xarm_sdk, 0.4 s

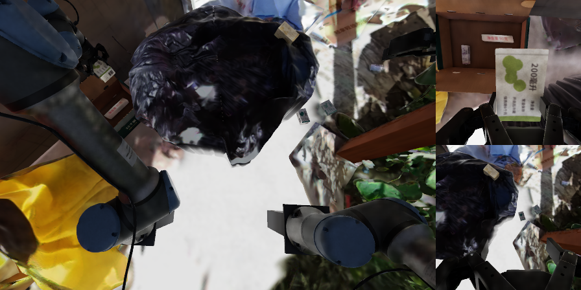R 375 -364 845, 45 -1 -89, -1 -100 0, 88. L 615 553 440, 1 0 -100, 83 -56 1, 63. Camera 76 -2 1183, 28 3 -96, 5 -100 -2
right.set_servo_cartesian([375.4, -363.6, 845.5, 180.0, -27.0, -0.6])
right.set_gripper_position(850)
left.set_servo_cartesian([615.0, 552.5, 439.8, 179.4, -0.6, 56.1])
left.set_gripper_position(609)

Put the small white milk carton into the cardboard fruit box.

left.set_servo_cartesian([556.1, 633.5, 255.4, 180.0, 1.2, 55.5])
left.set_gripper_position(599)
